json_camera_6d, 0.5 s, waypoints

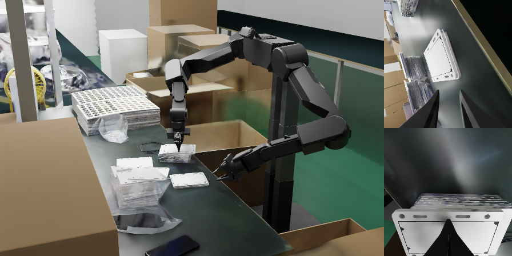R -59 95 2007, 0 94 34, -100 -1 3, 0. L 99 189 1770, -76 41 50, 51 85 7, 27. Camera 836, 0 -94 -34
{"right": {"position": [-0.059, 0.095, 2.007], "rotation": [-0.031, 0.338, -0.940, -1.000, -0.013, 0.029], "gripper": 0.000}, "left": {"position": [0.099, 0.189, 1.770], "rotation": [0.401, -0.316, 0.860, 0.515, 0.854, 0.073], "gripper": 0.027}}

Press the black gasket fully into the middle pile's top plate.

{"right": {"position": [-0.061, 0.085, 2.003], "rotation": [-0.026, 0.338, -0.941, -1.000, -0.013, 0.023], "gripper": 0.000}, "left": {"position": [0.093, 0.171, 1.793], "rotation": [0.429, -0.312, 0.848, 0.476, 0.876, 0.082], "gripper": 0.029}}
